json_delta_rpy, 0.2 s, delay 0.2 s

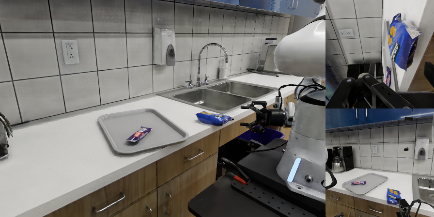R 322 -217 51, 87 49 -6, -7 -2 -100, 75. Camera -122 649 397, 71 -63 -32, -67 -75 0

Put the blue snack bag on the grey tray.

{"arm": {"position": {"x": 2.8, "y": 2.8, "z": -5.0}, "rotation": {"roll": 0.0, "pitch": -0.1, "yaw": -1.7}, "grip": 0.84}}
